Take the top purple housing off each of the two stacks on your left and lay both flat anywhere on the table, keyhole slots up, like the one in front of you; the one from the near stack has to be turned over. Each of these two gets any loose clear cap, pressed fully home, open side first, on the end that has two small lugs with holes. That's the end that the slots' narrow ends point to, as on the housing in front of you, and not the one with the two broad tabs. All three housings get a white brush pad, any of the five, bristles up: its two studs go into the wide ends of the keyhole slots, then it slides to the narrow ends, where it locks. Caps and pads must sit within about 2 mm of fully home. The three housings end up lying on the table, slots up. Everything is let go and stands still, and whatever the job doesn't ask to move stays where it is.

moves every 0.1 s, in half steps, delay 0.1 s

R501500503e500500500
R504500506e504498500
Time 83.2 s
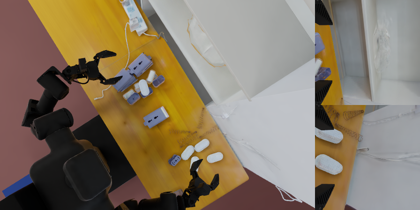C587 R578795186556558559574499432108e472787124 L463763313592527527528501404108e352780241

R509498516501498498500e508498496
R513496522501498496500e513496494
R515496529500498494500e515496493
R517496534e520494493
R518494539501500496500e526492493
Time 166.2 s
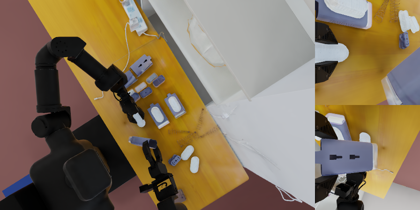C587 R494778216470552580455418536076e509719086 L478817243534577445415500448037e400715316

R515542478463544565490
R513542477459544564490
R512542479459546559490
R510542478455548558490
R505538476452548555490
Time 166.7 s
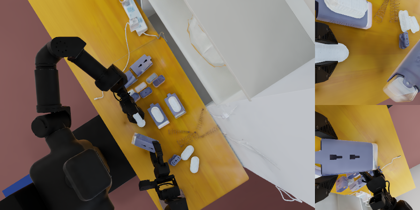C587 R498788212470562573525432569076e508719085 L478817243534577445415500448037e400715316

R504536478451548550490
R503532480452552544490
R504530482451554539490
R500536487458544531490
R507546494468536522490
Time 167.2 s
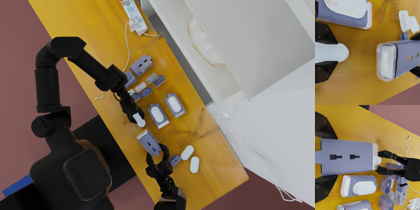C587 R500800205471580553581491558076e511721088 L478817243534577445415500448037e400715316

R503562497482518513490 L500484500
R503574499494506504490 L500468500
R497574497 L504438500
R493564495 L509414499
R495542496 L522416482
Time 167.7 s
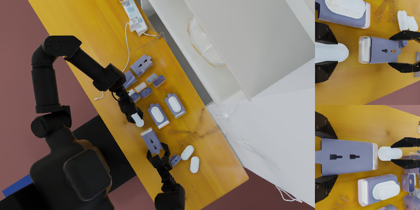C587 R501816205471582549586499551076e515727093 L476808243532577445415498447037e400711316

R495528496 L532426465
R498512499 L553452426
R499506497 L572474394
R500502500 L572486377
L575486379500502500490
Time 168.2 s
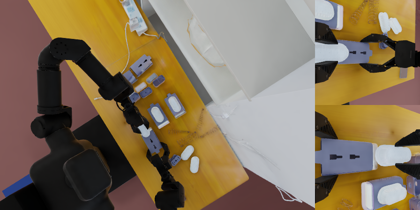C587 R500819205471582549586500551076e516729094 L487799227533577446415499447037e413705313

L566494399e620492447
L554504418
L531522458
L515528484
L507524498
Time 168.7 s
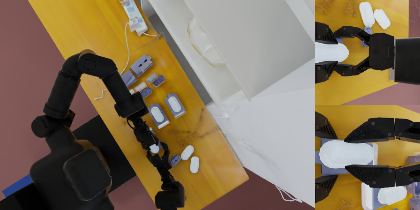C587 R501819205471582549586500551076e516729094 L499804208533578446415499448037e437706303

L504512495
L508500496
L507496498
L508492496
L506492496
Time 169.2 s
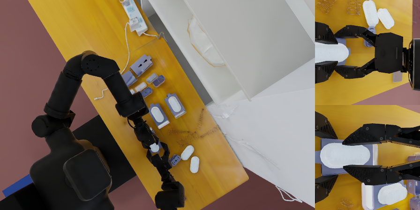C587 R501819205471582549586500551076e516729094 L499806208532578446415499447037e438708303

L506492496
L506492496
L505494498
L504496500
L503498499
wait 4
L502502501
L504506501500502500490
L502508501
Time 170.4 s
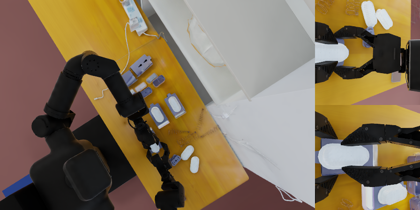C587 R501819205471582549586500551076e516729094 L500805207533577446415500448037e438708302

L497508501
L496510500
L497510501
L497510501
L497512501498500499490
